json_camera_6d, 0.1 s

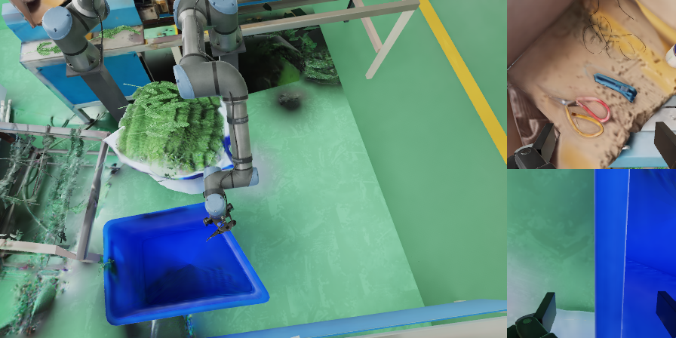R -161 230 1399, -5 32 94, -84 50 -21, 88. L -903 -982 1103, -8 -9 99, 98 -17 7, 87. Camera 1014, 2 -37 -93
{"right": {"position": [-0.161, 0.230, 1.399], "rotation": [0.542, 0.803, -0.248, -0.839, 0.500, -0.215], "gripper": 0.088}, "left": {"position": [-0.903, -0.982, 1.103], "rotation": [-0.167, -0.980, -0.105, 0.982, -0.175, 0.067], "gripper": 0.087}}

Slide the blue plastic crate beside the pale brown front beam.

{"right": {"position": [-0.164, 0.237, 1.418], "rotation": [0.542, 0.803, -0.247, -0.839, 0.500, -0.215], "gripper": 0.088}, "left": {"position": [-0.903, -0.982, 1.103], "rotation": [-0.167, -0.980, -0.105, 0.982, -0.174, 0.067], "gripper": 0.087}}
